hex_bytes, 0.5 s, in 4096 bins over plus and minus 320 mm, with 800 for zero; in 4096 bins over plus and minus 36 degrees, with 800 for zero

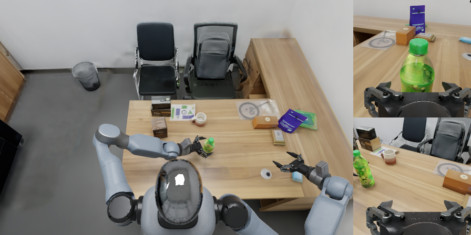R 576 1049 394, -41 59 70, 87 1 50, 103. L 223 1176 514, 83 47 31, 36 0 -93, 103. Camera 1280, 1 85 52, 100 -1 0

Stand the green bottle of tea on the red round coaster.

8008008008008008000008028048037FC80080D08D
